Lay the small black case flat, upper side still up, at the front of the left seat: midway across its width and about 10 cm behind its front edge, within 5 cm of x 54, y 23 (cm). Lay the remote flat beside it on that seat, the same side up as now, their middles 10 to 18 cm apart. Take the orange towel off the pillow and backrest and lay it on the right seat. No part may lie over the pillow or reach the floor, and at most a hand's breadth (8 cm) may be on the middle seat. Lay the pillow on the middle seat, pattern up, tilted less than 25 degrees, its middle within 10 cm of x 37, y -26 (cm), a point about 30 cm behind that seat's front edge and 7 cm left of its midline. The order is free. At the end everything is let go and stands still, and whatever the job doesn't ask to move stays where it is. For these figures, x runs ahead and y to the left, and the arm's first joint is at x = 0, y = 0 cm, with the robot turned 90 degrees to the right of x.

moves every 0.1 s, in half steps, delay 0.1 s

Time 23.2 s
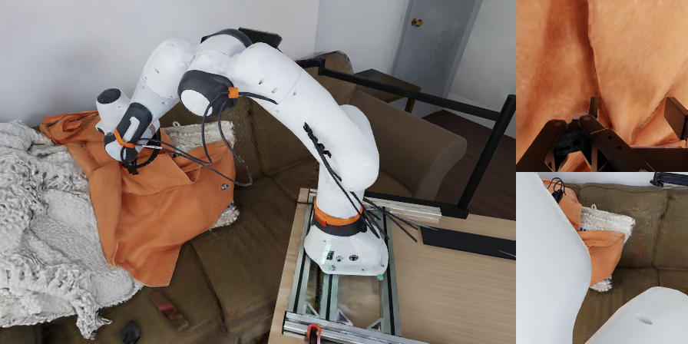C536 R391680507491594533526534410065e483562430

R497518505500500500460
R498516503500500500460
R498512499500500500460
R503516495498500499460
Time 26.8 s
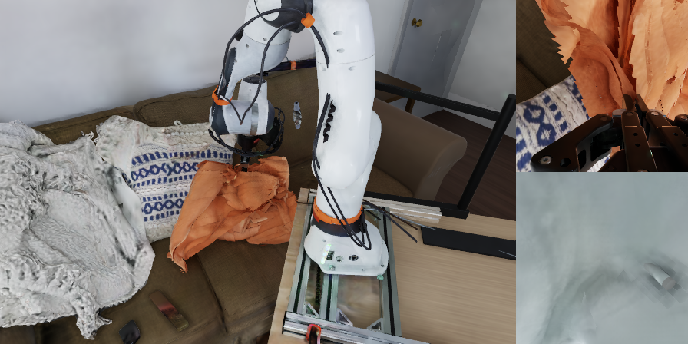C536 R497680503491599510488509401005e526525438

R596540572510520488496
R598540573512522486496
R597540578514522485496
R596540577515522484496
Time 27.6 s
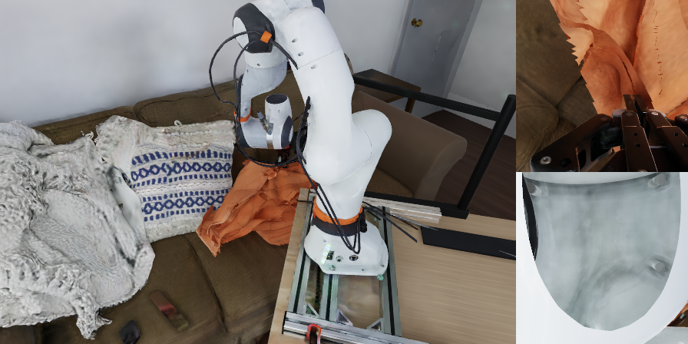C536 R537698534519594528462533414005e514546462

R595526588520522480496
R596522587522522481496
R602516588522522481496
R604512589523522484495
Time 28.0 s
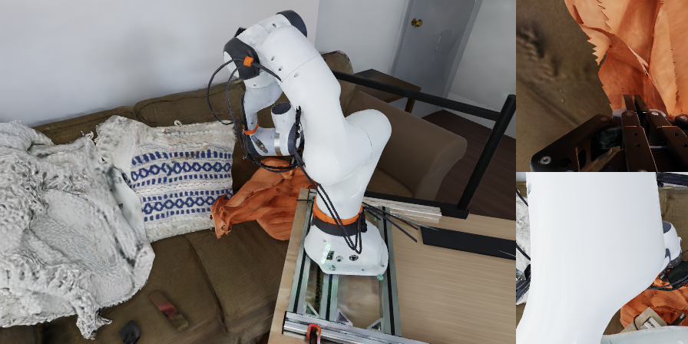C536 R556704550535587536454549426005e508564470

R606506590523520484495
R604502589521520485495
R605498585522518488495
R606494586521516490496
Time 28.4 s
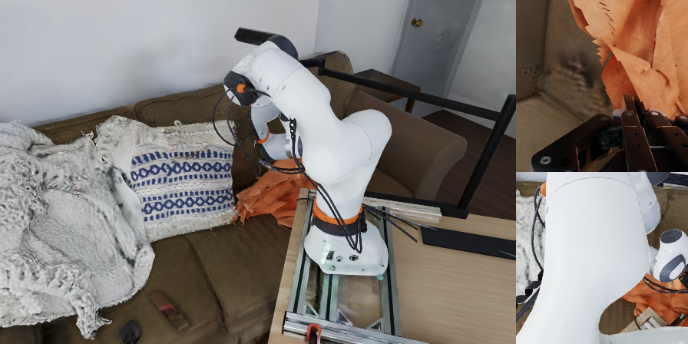C536 R577707567549577541449563441005e508582477

R612490585522516493496
R614486586522514493496
R608480583520510494496
R612474578521510497495
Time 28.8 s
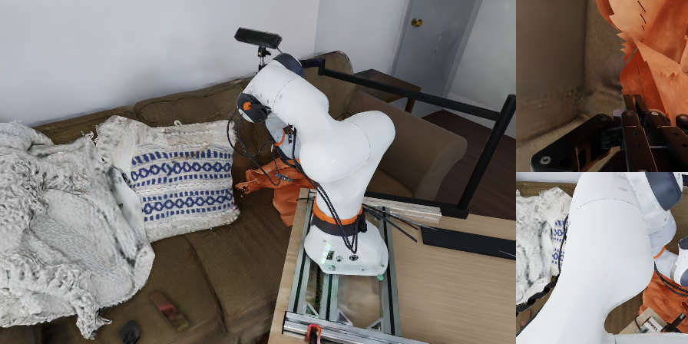C536 R597707580556570544446571455005e514595484

R618466572519510496495
R621462571519508496495
R618460568519506496495
R618456565518506498496
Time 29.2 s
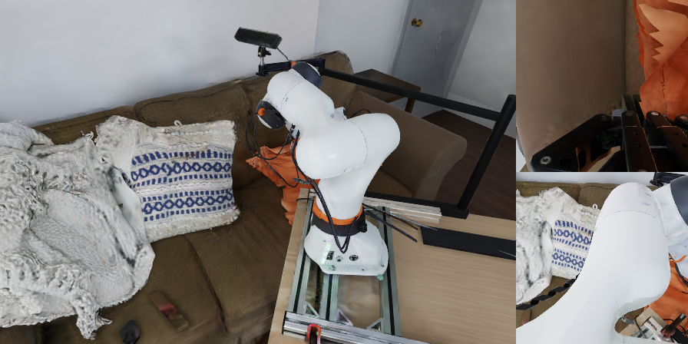C536 R623702593560564548442576471006e531603490

R623450561517504499495
R617454559516504501495
R605480547517504504495
R594506535516504505495
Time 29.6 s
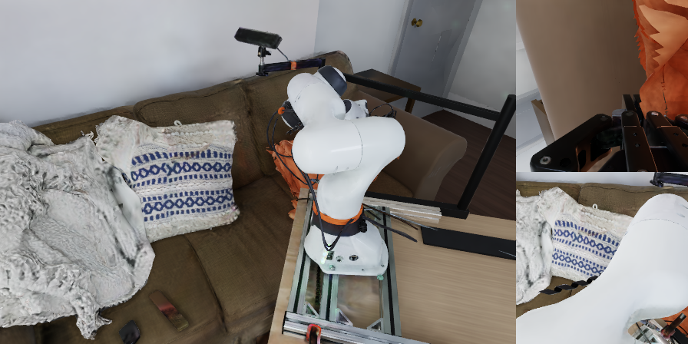C536 R647696601561561550438577482006e550608493

R553548513513502509495
R526564500511500512495
R505568492509500515496
R502566489508500517496
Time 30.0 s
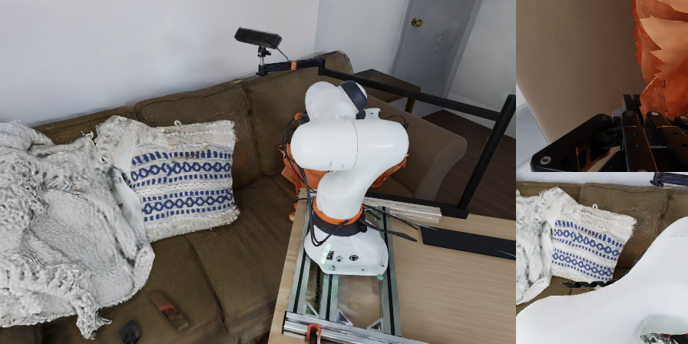C536 R653711600556564552430571489005e564617491

R503546492507502514496
R503532495508504510496
R502508501
R501496506
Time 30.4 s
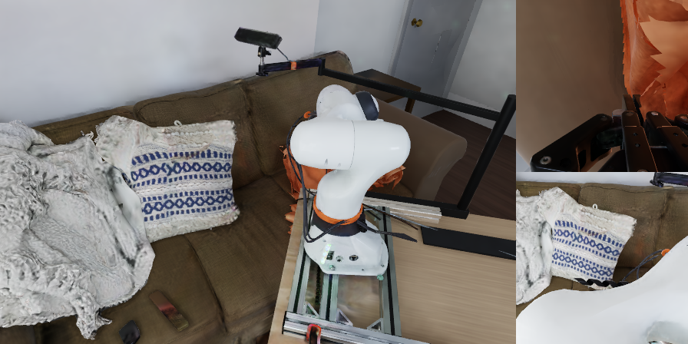C536 R653721597552567553424564493005e569620489

R503486509
R505488508
R506488506
R506490506
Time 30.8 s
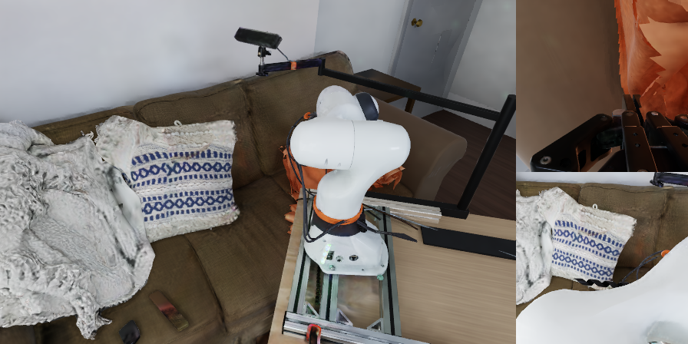C536 R653720598552567553424564493005e569621489

R506490506
R506490506
R501472503503502492496
R496456499502506487496
R494424498506508480496
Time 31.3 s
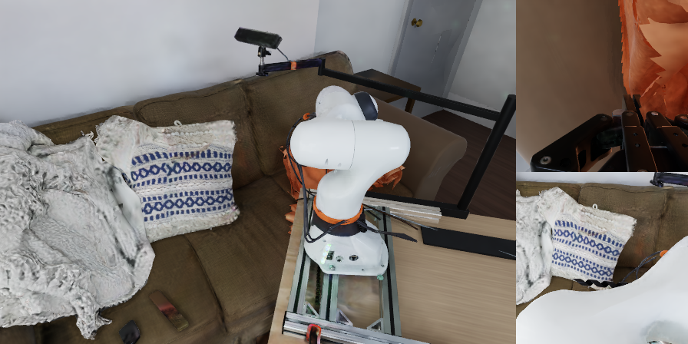C536 R653717598555565553426567494005e566619490

R494406501510508480496
R506380502514508478496
R515364503515508474496
R512354508516506472496
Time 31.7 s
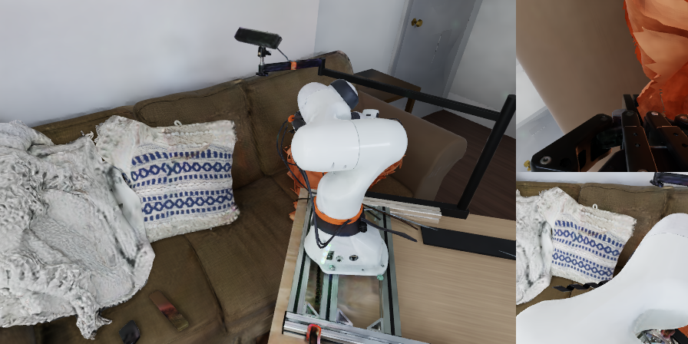C536 R652697598566552554436577503005e552614492

R507356507516506475496
R514356507518504476496
R516350508518504476496
R512350510518502476496
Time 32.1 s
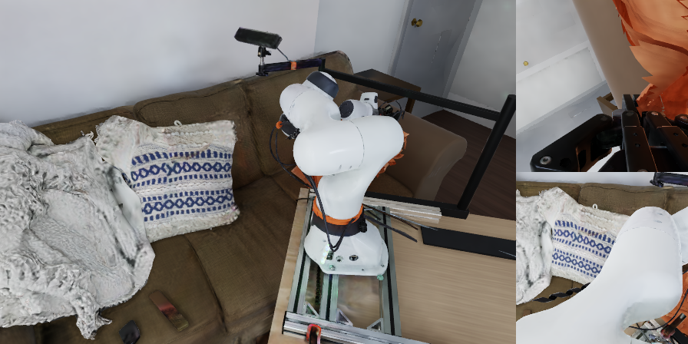C536 R653671599575536556449585513005e540611492

R510348511516502475496
R508350510518502476496
R509352508519500474496
R507368507518500476496
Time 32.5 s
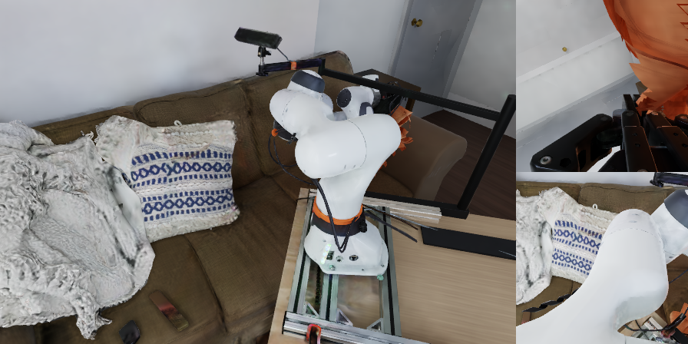C536 R654645600580519557462590523005e534612490

R507382507516500479496
R505410508513498484496
R502424508510498488496
R504444505507498490496
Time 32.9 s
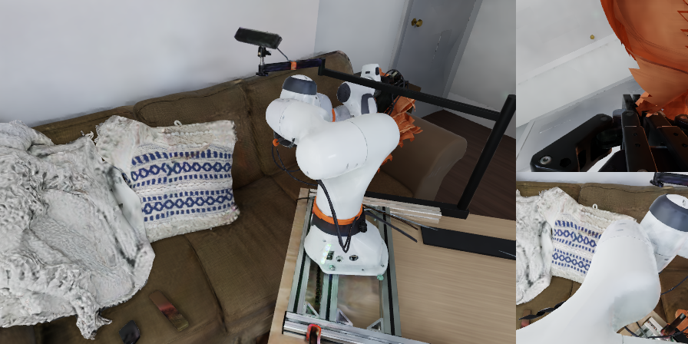C536 R655632600581508558470591529005e532615489

R503460507504498493496
R498470506503498495496
R500468507503498495496
R500468507503498495496
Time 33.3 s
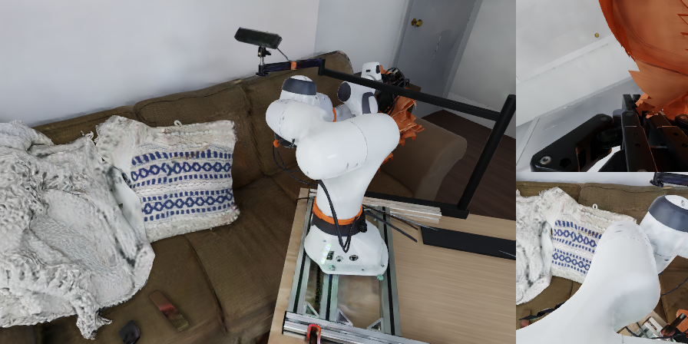C536 R655630600581507558471591530005e532615489

R500468507503498495496
R500468507503498495496
R500468507503498495496
R501468506505498496496
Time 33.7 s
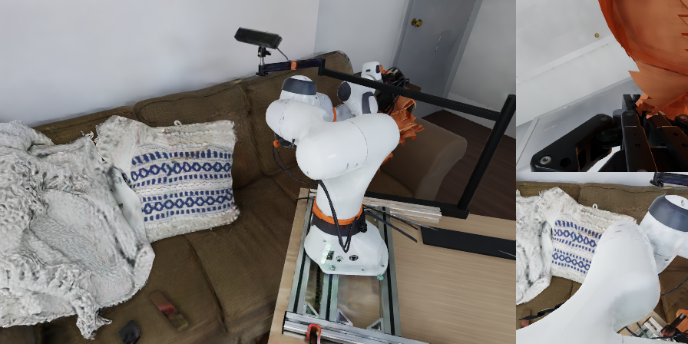C536 R655631600581507558471591530005e532615489

R501468506505498496496
R501468506503498495496
R500468507503498495496
R501468506503498495496
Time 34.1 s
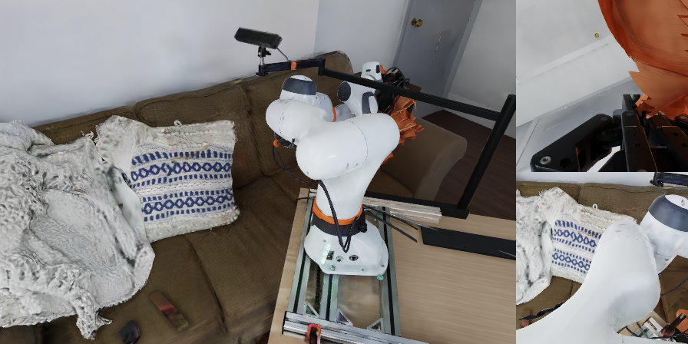C536 R655631600581507558471591530005e532615489

R501468506503498495496
R501468506503498495496
R499484504501498498496
R499500502499500502496
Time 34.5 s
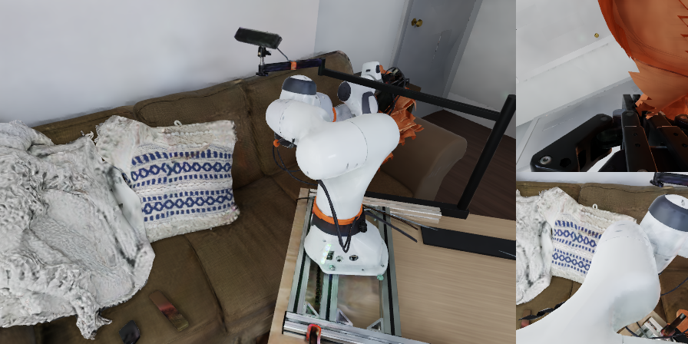C536 R655631600581508558471591529005e532615489

R499526502494500506496
R499546502492498509496
R496570507490496512496
R500580512491496511496
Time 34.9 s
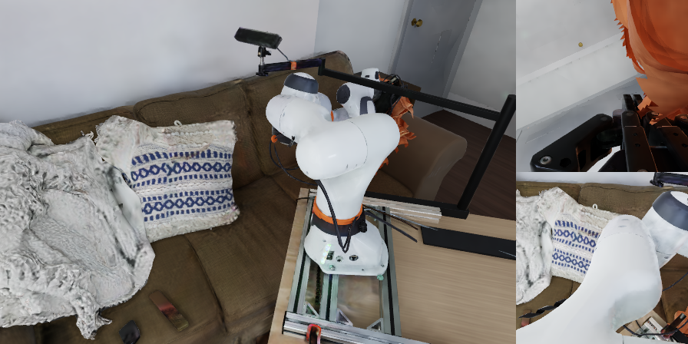C536 R654646599580520556462590522005e533613490

R502590511491496511496
R501600510491494513496e539510506
R498598511490492515496
R500592514490492515496
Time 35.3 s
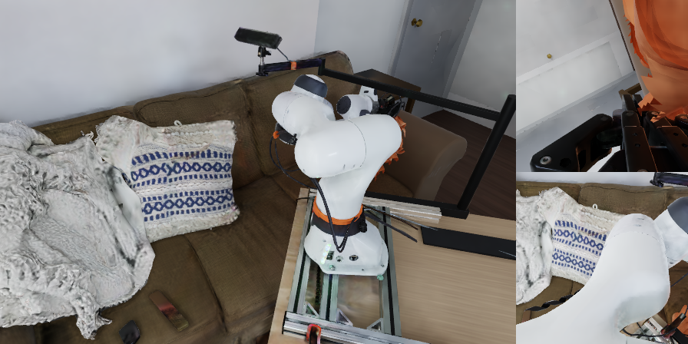C536 R653670599576534556451586514005e539614491

R502588511490492512496
R500588507491492513496
R496578509492492516496
R498572511492492516496
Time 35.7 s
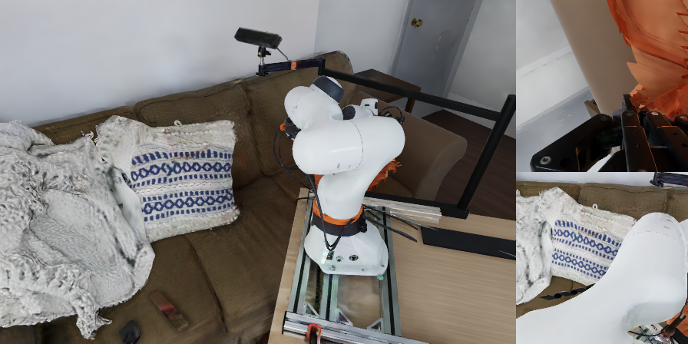C536 R652691600569547556441580505005e549615492

R502574508490492515496
R503586502487492516495
R508588495487494516495
R508568503491494513495
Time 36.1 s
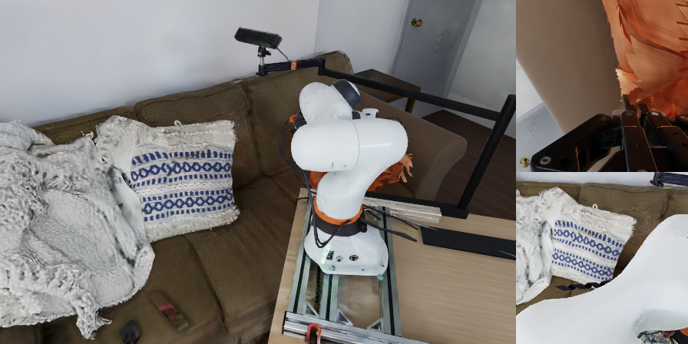C536 R652709599560560553430572497006e559617492

R500544512495494508495
R499540504493494507495
R504518501e521504497
R507502500
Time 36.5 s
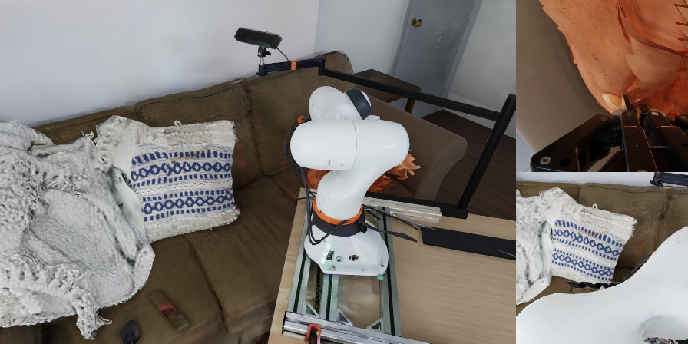C536 R651717600554565553426567493006e565620490

R508490503
R505490503
R505490503
R505490503
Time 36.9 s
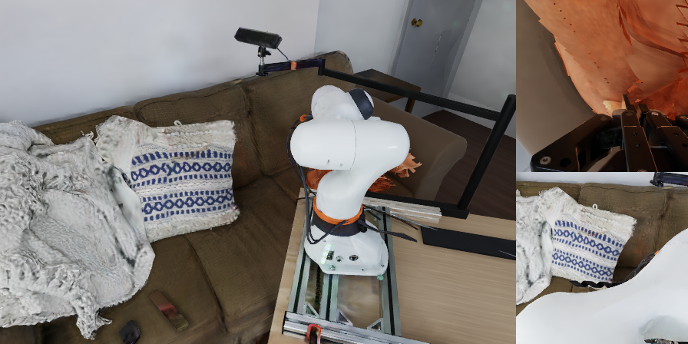C536 R651717600554565553426567493006e566620490

R505490503
R505490503
R503490502499498497539
R502490501499498497539
R502490501499500497538
R503492502501500498528
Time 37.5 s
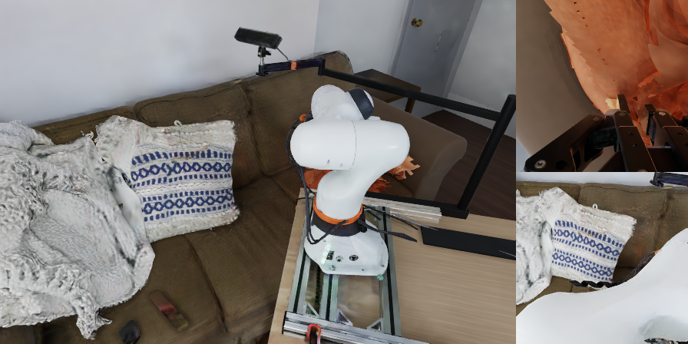C536 R651717600554565553426567492025e566619490

R504492501501500498520
R506494502501500498511
R506494502
R506492502
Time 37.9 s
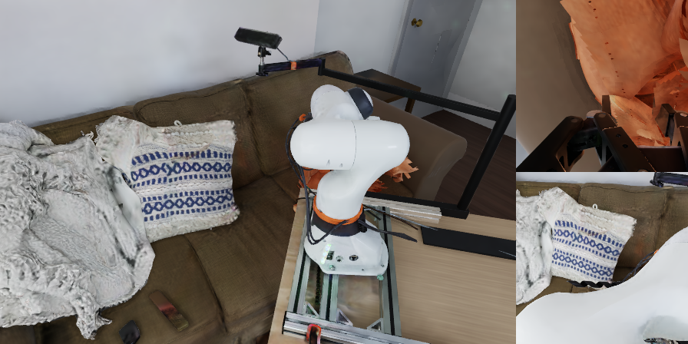C536 R651717600554565553426567492045e566619490

R506492502
R506492502
R506492502
R495480497500498493500
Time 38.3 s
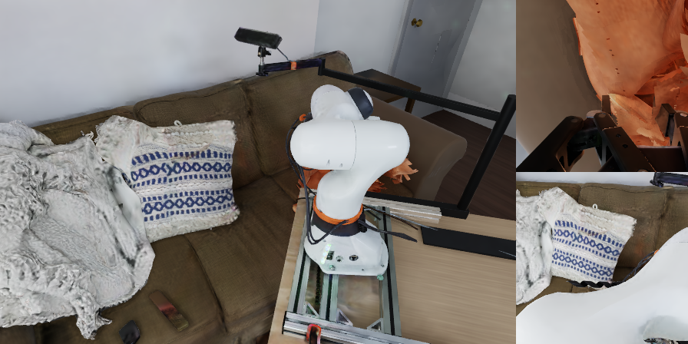C536 R651717600554565553426567492045e564618491

R485466490499496487500
R461452475492488476500
R446444462487484468500
R423450445476478463500
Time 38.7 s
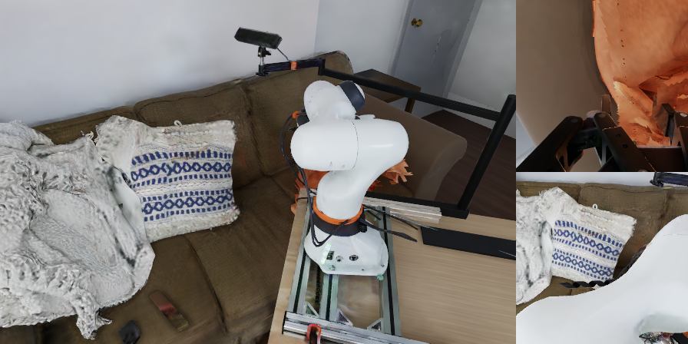C536 R644710596559560554438576482045e553613492

R408460435466474461500
R402470431458472465500
R409472431456472469500
R412486430451472473506
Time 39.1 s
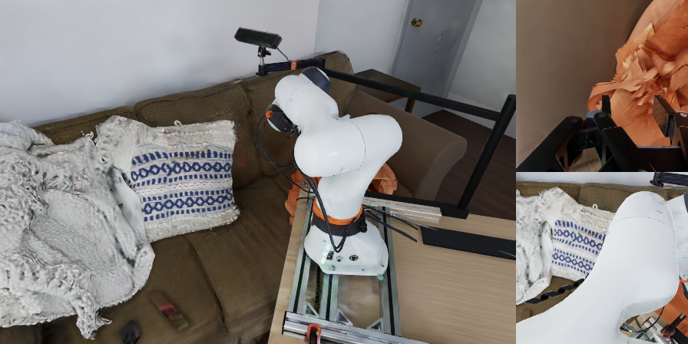C536 R624706583563560549466578448045e529604489

R412490433451472476506
R411496435452470478514
R416498435451468480509
R422504437450466484517
